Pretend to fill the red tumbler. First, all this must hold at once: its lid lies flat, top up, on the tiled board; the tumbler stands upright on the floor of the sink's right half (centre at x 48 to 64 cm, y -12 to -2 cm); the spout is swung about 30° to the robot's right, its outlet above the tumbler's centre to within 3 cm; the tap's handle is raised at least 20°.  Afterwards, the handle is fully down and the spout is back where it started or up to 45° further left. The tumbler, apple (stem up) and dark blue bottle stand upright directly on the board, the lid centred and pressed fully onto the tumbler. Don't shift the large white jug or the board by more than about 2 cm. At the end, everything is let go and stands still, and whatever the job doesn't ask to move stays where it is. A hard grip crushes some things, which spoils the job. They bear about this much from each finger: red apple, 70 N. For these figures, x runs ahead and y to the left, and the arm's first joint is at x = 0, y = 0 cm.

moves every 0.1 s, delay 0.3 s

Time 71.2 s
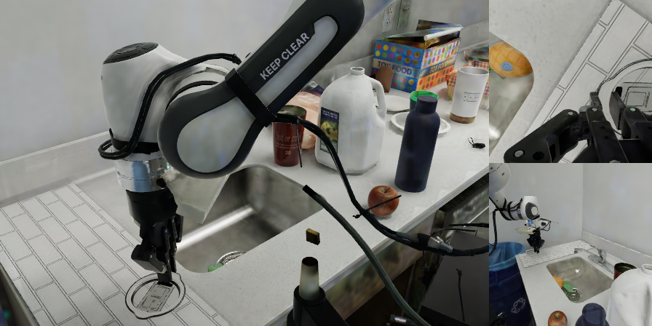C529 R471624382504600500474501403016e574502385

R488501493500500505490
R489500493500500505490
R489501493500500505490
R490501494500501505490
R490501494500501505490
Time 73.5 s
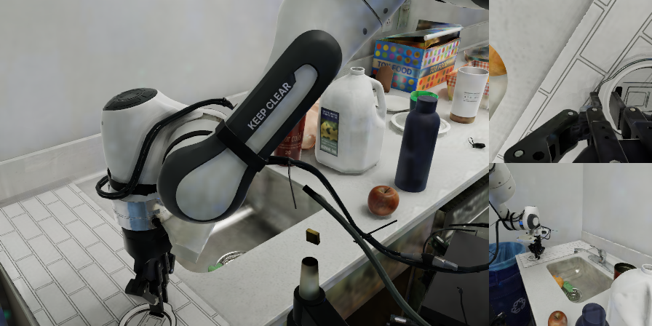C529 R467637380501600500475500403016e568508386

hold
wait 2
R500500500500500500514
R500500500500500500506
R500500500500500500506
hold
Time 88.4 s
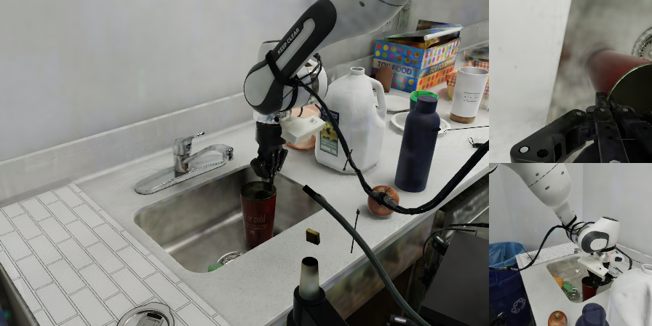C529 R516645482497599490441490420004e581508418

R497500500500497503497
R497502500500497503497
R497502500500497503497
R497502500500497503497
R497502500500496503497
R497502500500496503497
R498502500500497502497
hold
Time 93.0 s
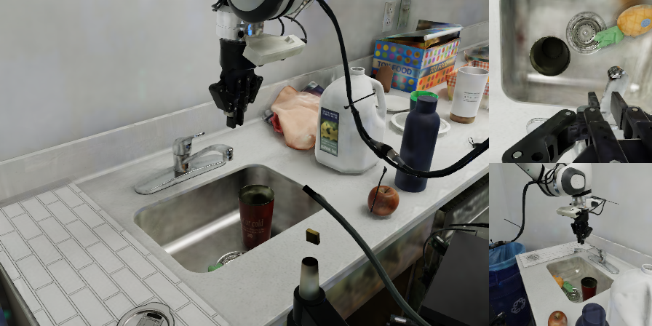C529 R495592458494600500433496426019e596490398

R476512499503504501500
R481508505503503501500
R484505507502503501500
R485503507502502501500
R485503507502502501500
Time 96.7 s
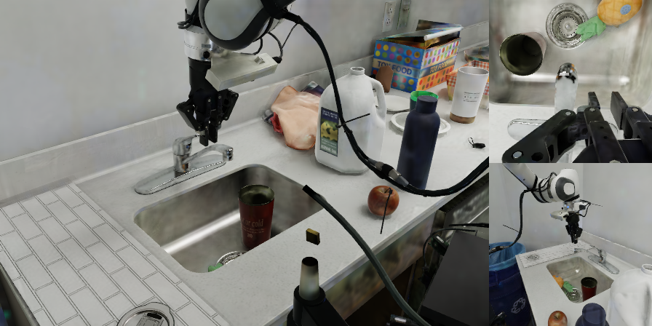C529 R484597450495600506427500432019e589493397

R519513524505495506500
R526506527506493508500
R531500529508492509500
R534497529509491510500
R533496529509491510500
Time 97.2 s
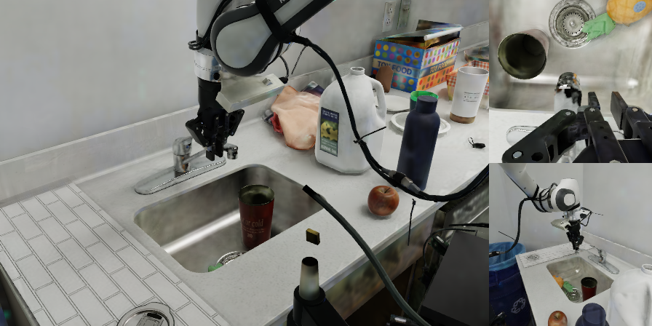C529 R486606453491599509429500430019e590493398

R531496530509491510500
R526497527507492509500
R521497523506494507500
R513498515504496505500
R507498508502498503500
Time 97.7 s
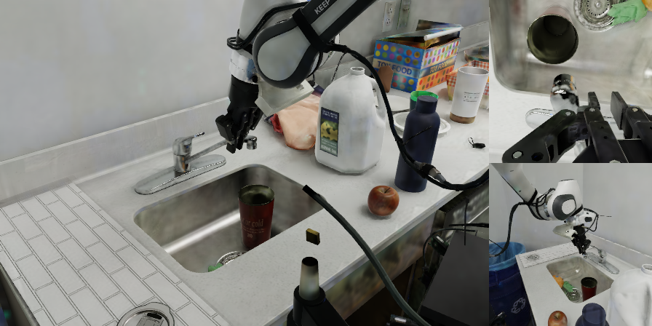C529 R497607464479596517437500423019e598490397

R494499504502502504500
R484501504503505505500
R471504504504510507500
R459508502506514507500
R455512502506515507500
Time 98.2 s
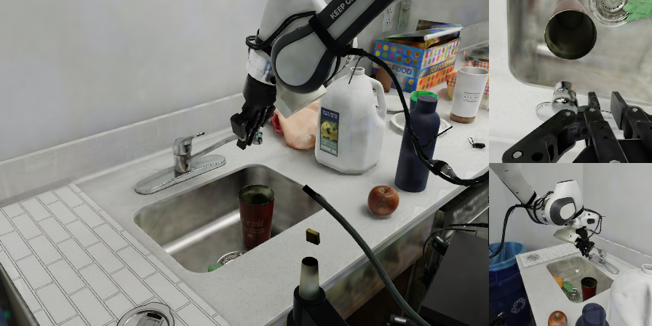C529 R500606468474594521440501420019e600489397

R452513504506515507500
R457512508505513506500
R462509511504511505500
R472506512503508504500
R479504511503505503500
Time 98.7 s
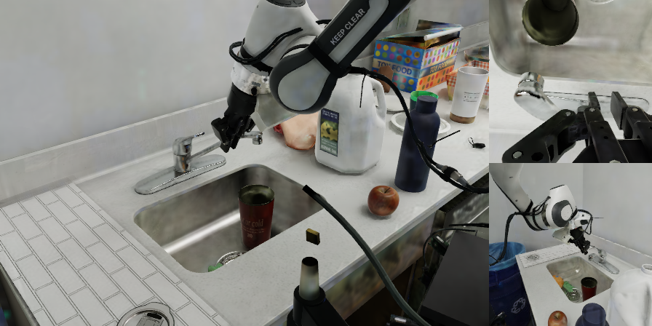C529 R491608466471591530429501430019e595490397

R484502510502503502500
R487502509502502502500
R487501509502502502500
R487502508
R489502507
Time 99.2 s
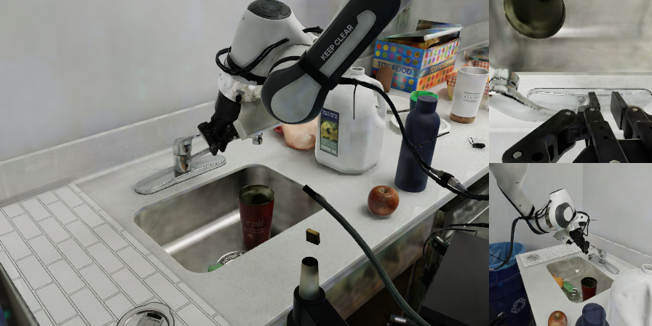C529 R486609466471589534424500434019e590493396

R491503504
R495502502
R498501501
hold
R502498500
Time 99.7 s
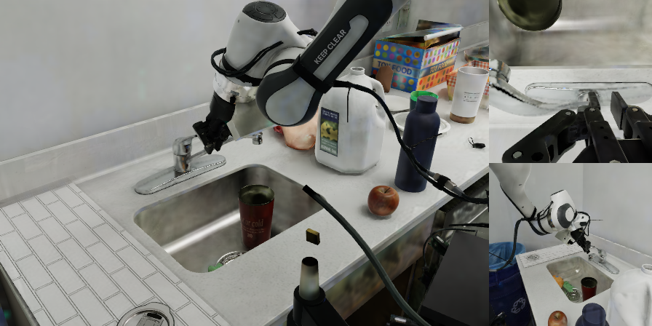C529 R483610468470588536423500436019e588494397

R502498499
R502498499
R502498499
R502498499
R502498499
R502498499
R502498499
R498498503
R494498508
R490499513
R487501517
R485500517
R484500517
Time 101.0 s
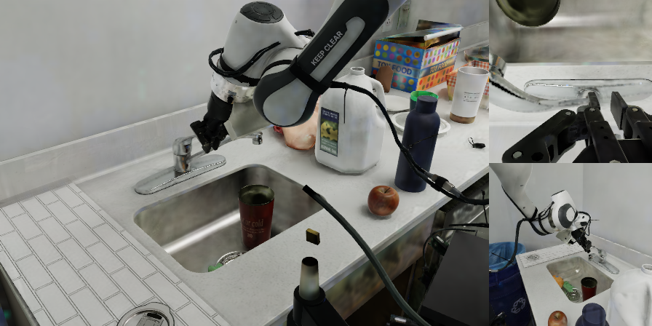C529 R482609470469588537423500436019e587495397

R484498515499499497500
R484495514498499497500
R483492516
R482491517
R481491518
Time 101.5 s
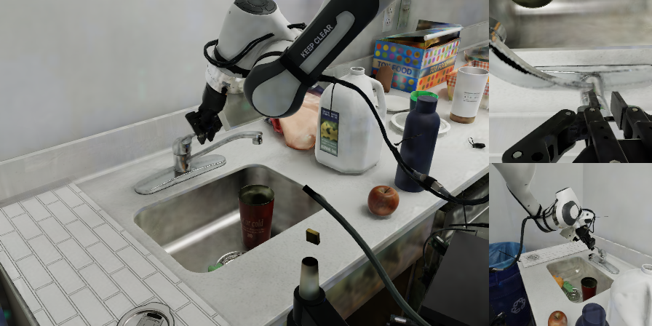C529 R479606474469588537423500437019e585496399

R481493519
R482496517
R484498515
R486501513
R487502512
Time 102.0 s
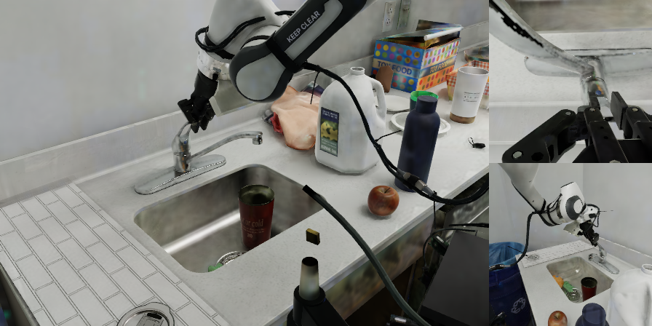C529 R475601479470588537422500437019e584497400

R489503510
R490504507
R492505505
R493506504
R494506504
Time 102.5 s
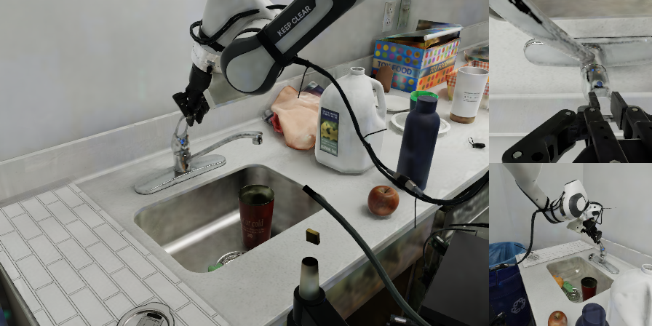C529 R472599482470588537422500437019e583498401

R494506503
R495505503
R496504502
R497502501
hold
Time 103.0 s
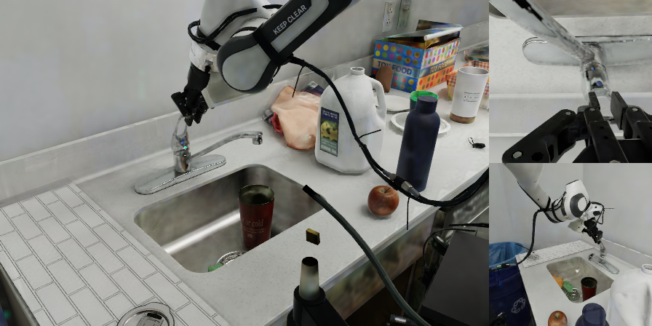C529 R471599483470588536423500436019e582499402

hold
hold
R501499499
R501499499
R501499499
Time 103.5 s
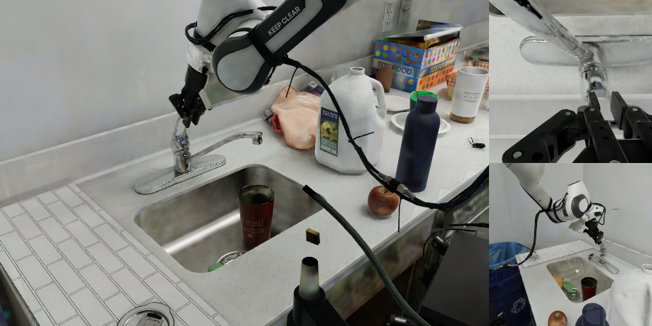C529 R470600484470589536423500436019e581500403

R501499499
R501499499
R501499499
R501499499
R505490496
R508481492
R512469487
R516460483
R510459491
R503463500
R494477513
R484489523
R481507526
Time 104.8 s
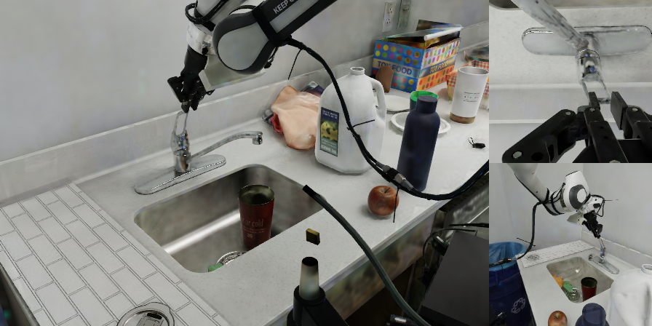C529 R470589482469588536423499436019e585497401

R479521525
R483530518
R486532512
R490522508
R491512505
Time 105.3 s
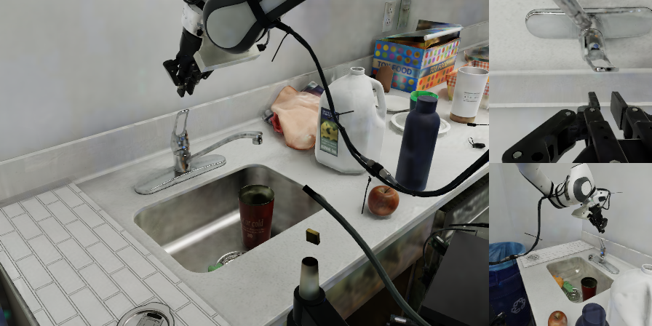C529 R467585488470588536423500436019e583499403

R493505504
R494502504
R495502504
R496503503
R497504503
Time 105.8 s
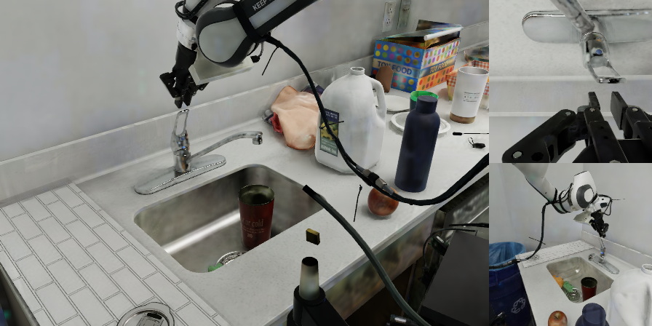C529 R465591490471589535423501436019e579503405

R497504502
R498502501
hold
hold
hold
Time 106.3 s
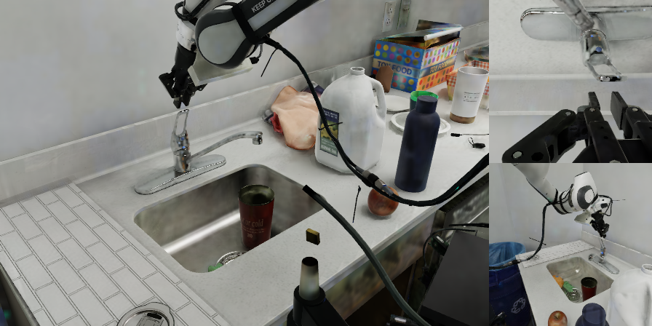C529 R464592490471589536423500436019e579503406

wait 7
R506503494
R511506489
R516509483
R521510478
R524509475
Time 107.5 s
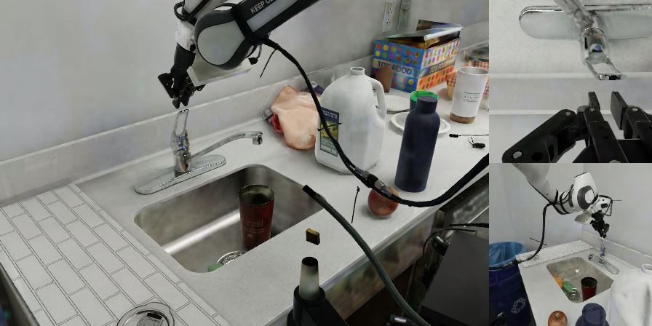C529 R464592491470589536423500436019e578504406

R526508474
R529511473
R529514473
R529516474
R528518475
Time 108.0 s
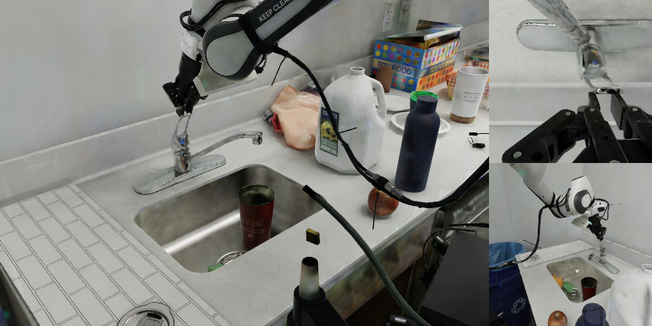C529 R467596486469588535424499434019e580501404

R524517479
R521515483
R518512486
R517511488
R515508490
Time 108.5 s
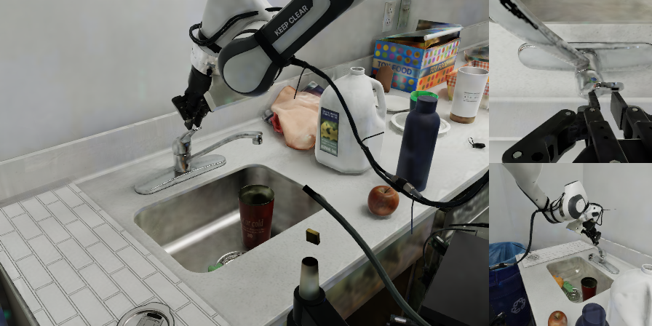C529 R472601480469589535425500434019e583499402

R514506492
R514506492
R514506492
R514506492
R514506492
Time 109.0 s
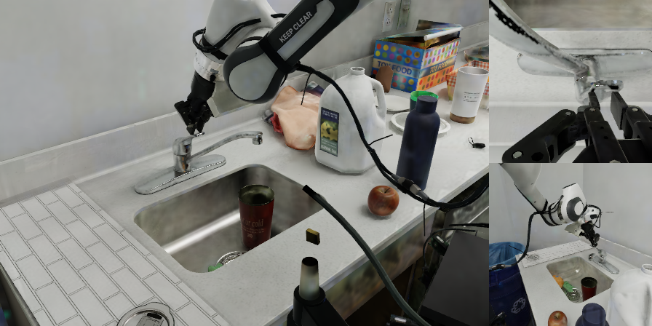C529 R473603479468588535425499434019e583498401

R514506492
R512507492
R509507492
R507508493
R506509494
R506509494
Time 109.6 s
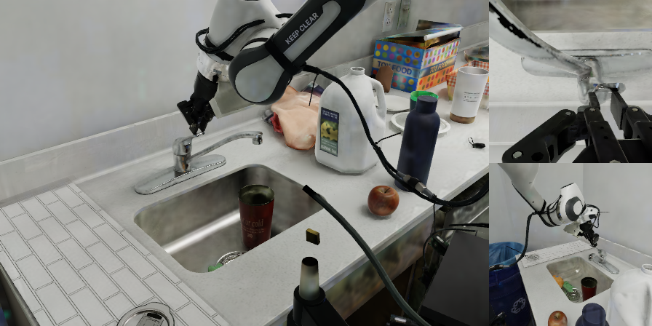C529 R474602478469588537423499436019e584497400

R506509495
R506509495
R506509495
R506509495
R506509495
R506509495
R506509495
R508498492
R510487490
R524474493497497496500
R536462498495494494500
R554464514492488490500
R565468528489483489500
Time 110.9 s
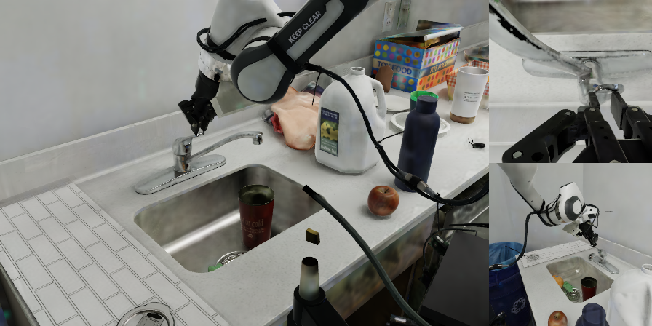C529 R476601477469588536423500436019e586496399

R569478537488481488500
R567486539488480489500
R546503529491483492500
R525516519493487496500
R504526508496491499500
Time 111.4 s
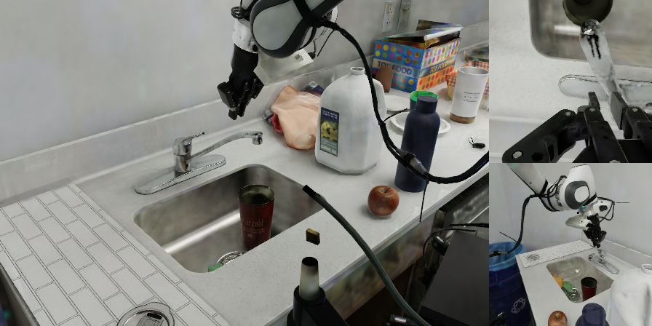C529 R500595483480596522432503427019e598490399

R491533503498494501500
R481525491499496501500
R475515482499498502500
R472503474499500501500
R470495469499503501500
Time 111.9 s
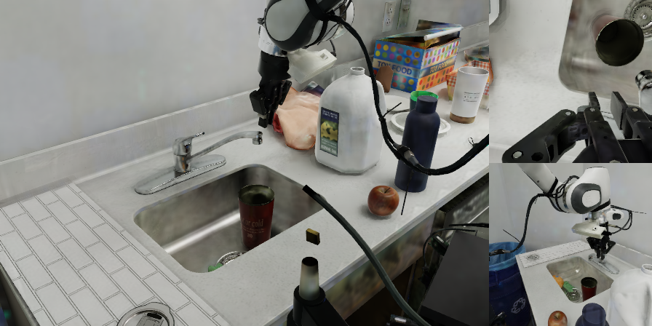C529 R513604485487599511441501419019e599490402

R469492466498504499500
R469490463497505497500
R468489464496506496500
R464487467496506495500
R460486471496506495500
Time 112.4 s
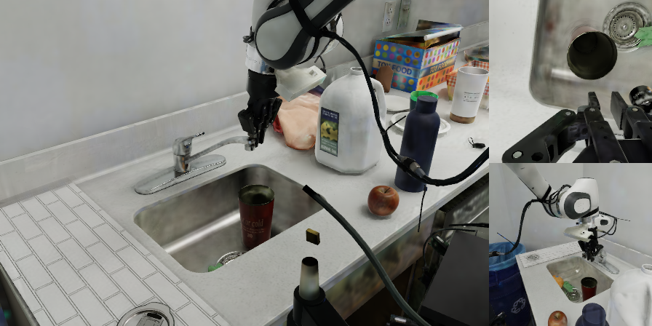C529 R507609472490599508440500420019e596491401

R455487475496506495500
R456490484497505496500
R457493491498504497500
R464495500499503499500
R470495506
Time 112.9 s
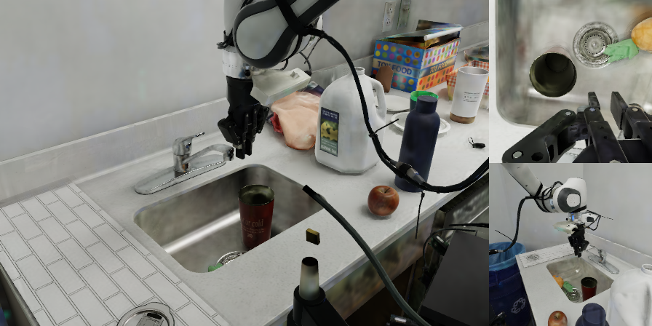C529 R500608456498600502434500424019e594492398

R482495519499500502513
R491495528499499503513
R506497545498496504511
R519499559497493505500
R530506569496491506500
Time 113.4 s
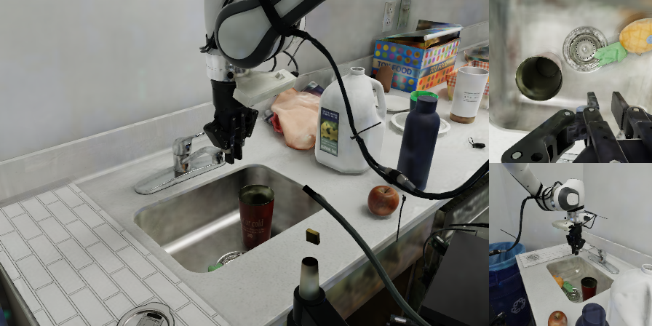C529 R496608453502600500433501426025e590494399

R536513572495490507500
R529528562496491507500
R520542552497492507500
R504549535498493506500
R493551523499495505500
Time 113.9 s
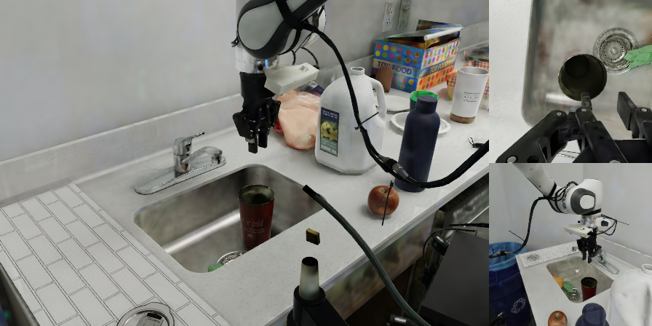C529 R511611472501600496437497422032e592494404

R485541516500496505500
R482530513501497505500
R481514513501498506500
R482503513501498506500
R482497513501498506500
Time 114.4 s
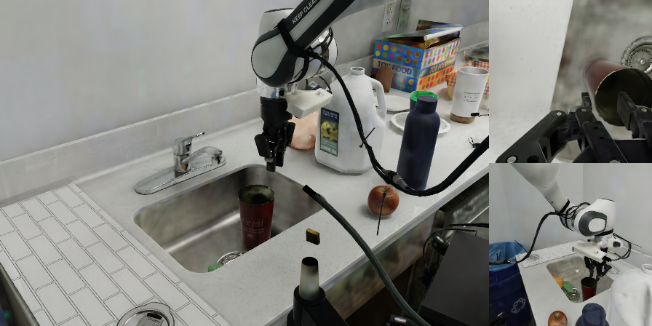C529 R519629479500600492441494419032e589499411

R483494513501498506500
R483495513501499506500
R483495513500499505500
R486495512500499504500
R489497510
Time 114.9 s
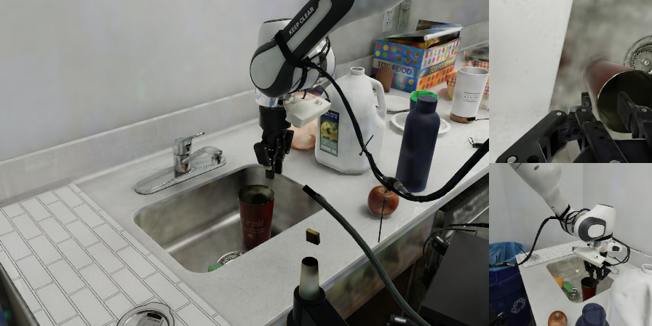C529 R518632480500600493442494419032e587501413

R493500507
R496503503
R498503500
R500502499
hold
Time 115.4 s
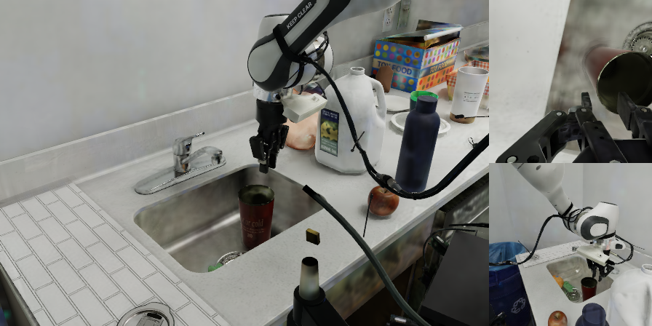C529 R515631483495600494443492418032e587501414

R502498499
R502498499
R502498499
R502498498
R502498498
R502498498
R502498499
R502498499
R501498499
R501498499
R501504499
R500510499
R500517499
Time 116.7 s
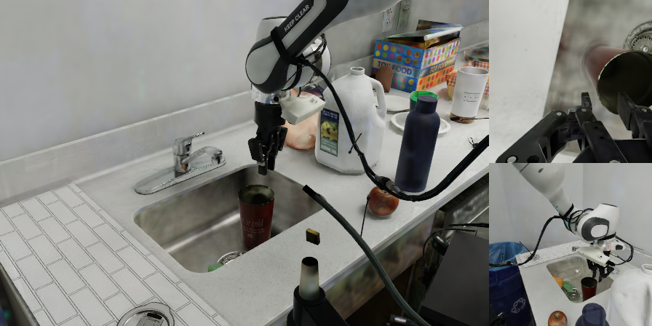C529 R514632483496600493443492418032e586502415

R500523498
R499528498
R498530499
R496531500
R495530500
R494529501
R494527501
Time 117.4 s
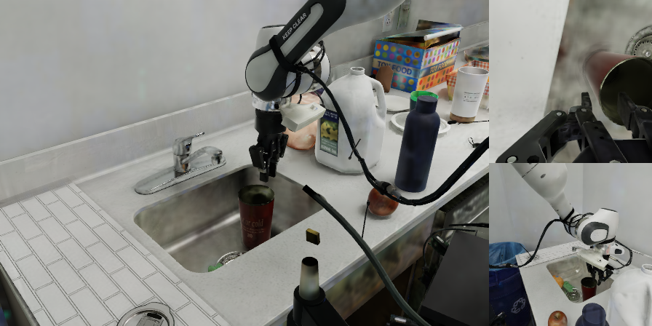C529 R515637482497600492443492419032e584504416

R494521502
R495515503
R494511503502499502500
R494508503502499502500
R494508503502499502500
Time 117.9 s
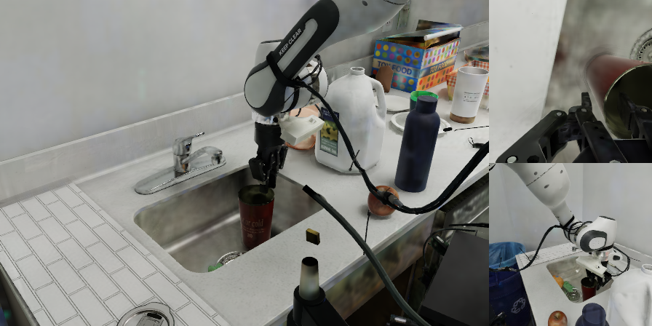C529 R515644481497600492442492419032e582507418

R495508503
R496507502
R498506501
R499503501
hold
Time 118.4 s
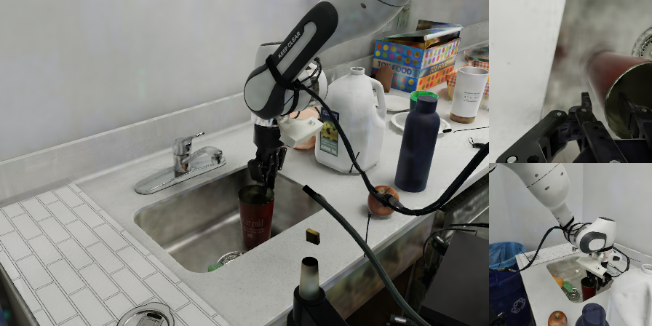C529 R514645482496600493443492418032e581508418

hold
hold
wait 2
R500499500499500500468
R500499500499500500468
R500499500499500500470
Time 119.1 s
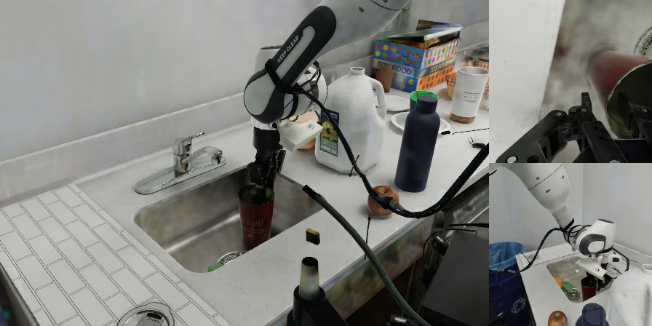C529 R514647482496600494443493418032e581509418

R501499499499500500480
R501500498499500500490
R501500498
R502500498
R501500498
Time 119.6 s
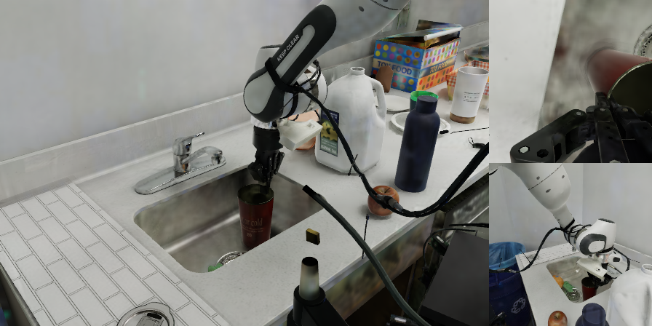C529 R513646482495600494443492418004e581509419

R501500498
R501500498
R501500498
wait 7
R501488500
R501477500
R500453500
R499430502
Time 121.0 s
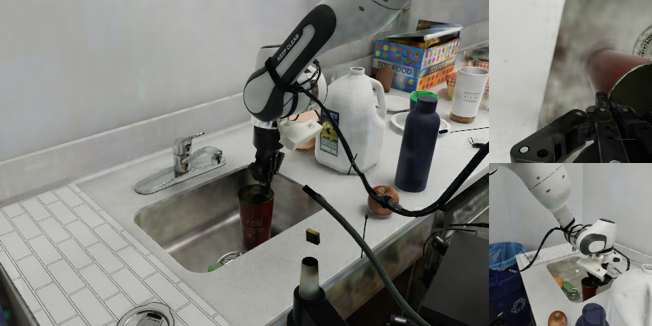C529 R514646482495600493443491418004e581508418

R499410504
R501399505503500500497
R504396505504501500497
R504398504504502499497
R507405492504503499497
